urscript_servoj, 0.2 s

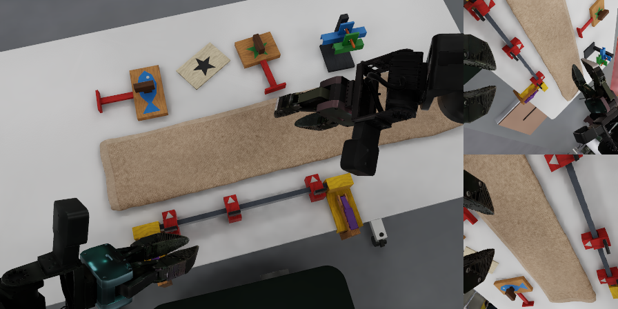R joints -58 -59 72 -99 32 -25 39, 478 -131 119, 29 50 -82, 28 77 57, 50. L joints 17 80 -9 -136 83 30 -13, 274 98 168, 19 -82 -55, -68 -51 53, 24. Camera 170 50 856, 33 -8 -94, -23 -97 0
servoj([-1.0096, -1.0225, 1.2561, -1.7263, 0.5608, -0.4436, 0.6852]) # right
rq_move(121) # right
servoj([0.2976, 1.3884, -0.1644, -2.3746, 1.4450, 0.5161, -0.2333]) # left
rq_move(190) # left

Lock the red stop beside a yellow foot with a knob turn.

servoj([-1.0255, -1.0167, 1.2005, -1.6566, 0.6507, -0.5545, 0.7085]) # right
rq_move(120) # right
servoj([-0.0350, 1.2500, -0.2881, -2.3719, 1.3596, 0.8171, -0.2448]) # left
rq_move(192) # left
